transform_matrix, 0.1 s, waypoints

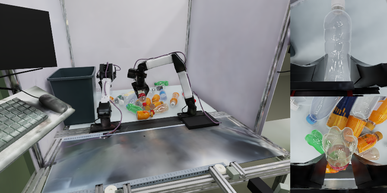R 195 26 133, 46 -3 -89, 11 -99 8, 60. L 518 320 79, 26 66 -71, 91 -41 -5, 54. Camera -994 251 608, 91 -19 -37, -22 -98 -2
right matrix: 0.879 0.108 0.464 0.195 0.135 -0.991 -0.025 0.026 0.457 0.085 -0.885 0.133; gripper: 0.060
left matrix: 0.319 0.912 0.258 0.518 0.633 -0.407 0.659 0.320 0.706 -0.047 -0.707 0.079; gripper: 0.054

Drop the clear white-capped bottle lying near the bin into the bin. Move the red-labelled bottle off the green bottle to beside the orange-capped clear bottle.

right matrix: 0.874 0.092 0.477 0.181 0.110 -0.994 -0.011 0.016 0.473 0.062 -0.879 0.182; gripper: 0.020
left matrix: 0.292 0.916 0.276 0.507 0.639 -0.402 0.656 0.317 0.711 -0.015 -0.703 0.137; gripper: 0.014
